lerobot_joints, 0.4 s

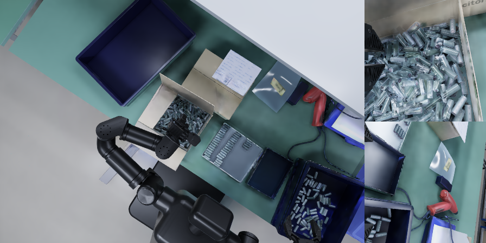R joints 27 -20 -76 -154 0 74 96, 260 -445 290, 74 32 -59, 39 -92 0, 108. L joints 72 99 56 -156 -28 72 -80, 338 302 172, 34 18 -92, -94 16 -31, 18. Camera 274 252 1513, 4 3 -100, 55 -83 0
{"right_j1.pos": 26.5, "right_j2.pos": -20.3, "right_j3.pos": -76.4, "right_j4.pos": -154.3, "right_j5.pos": -0.1, "right_j6.pos": 73.5, "right_j7.pos": 96.4, "right_grip.pos": 100, "left_j1.pos": 71.7, "left_j2.pos": 99.3, "left_j3.pos": 56.3, "left_j4.pos": -156.5, "left_j5.pos": -28.4, "left_j6.pos": 72.4, "left_j7.pos": -79.8, "left_grip.pos": 17}

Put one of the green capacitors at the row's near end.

{"right_j1.pos": 26.5, "right_j2.pos": -20.3, "right_j3.pos": -76.4, "right_j4.pos": -154.3, "right_j5.pos": -0.1, "right_j6.pos": 73.5, "right_j7.pos": 96.4, "right_grip.pos": 100, "left_j1.pos": 74.5, "left_j2.pos": 99.8, "left_j3.pos": 56.0, "left_j4.pos": -154.2, "left_j5.pos": -25.6, "left_j6.pos": 71.3, "left_j7.pos": -73.8, "left_grip.pos": 17}
